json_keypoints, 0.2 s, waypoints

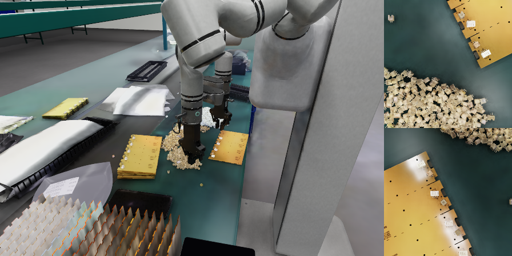R 169 -13 44, 0 1 -100, 88 -47 -1, 16. L 217 227 43, 0 0 -100, -88 47 0, 4. Camera 66 803 479, 22 -85 -48, -97 -25 0
{"right": {"points": [169.7, -13.7, 163.5, 153.5, -4.6, 43.6, 185.3, -21.4, 43.4]}, "left": {"points": [217.1, 227.0, 163.2, 206.4, 232.9, 43.2, 227.7, 221.7, 43.2]}}

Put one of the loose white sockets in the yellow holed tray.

{"right": {"points": [198.7, -72.0, 167.8, 183.2, -62.5, 47.7, 214.3, -82.1, 47.8]}, "left": {"points": [205.5, 181.7, 170.6, 196.2, 185.8, 50.6, 214.7, 178.2, 50.6]}}
